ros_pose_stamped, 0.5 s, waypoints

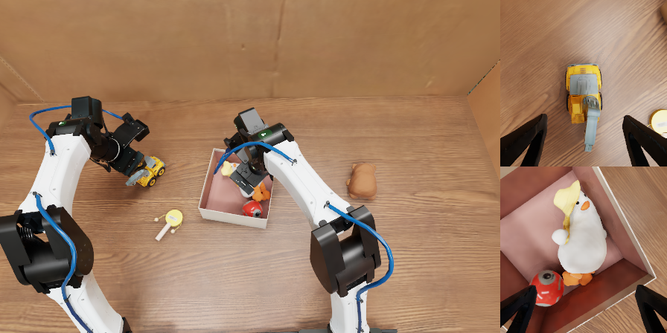R 414 -55 134, 20 9 -98, 72 -69 9, 89. L 462 276 134, 27 -22 -94, -61 -79 1, 67. Camera 51 -33 903, 44 -1 -90, -2 -100 0
right_pose: {position: {x: 0.4145, y: -0.0551, z: 0.1340}, orientation: {x: -0.912, y: -0.395, z: -0.110, w: 0.001}}
right_gripper: {position: 0.0892}
left_pose: {position: {x: 0.4624, y: 0.2761, z: 0.1336}, orientation: {x: 0.932, y: -0.316, z: 0.167, w: 0.060}}
left_gripper: {position: 0.0674}

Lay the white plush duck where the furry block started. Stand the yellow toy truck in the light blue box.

right_pose: {position: {x: 0.4299, y: -0.0422, z: 0.0522}, orientation: {x: -0.910, y: -0.400, z: -0.110, w: 0.005}}
right_gripper: {position: 0.0882}
left_pose: {position: {x: 0.4885, y: 0.2613, z: 0.0587}, orientation: {x: 0.941, y: -0.293, z: 0.161, w: 0.052}}
left_gripper: {position: 0.0681}
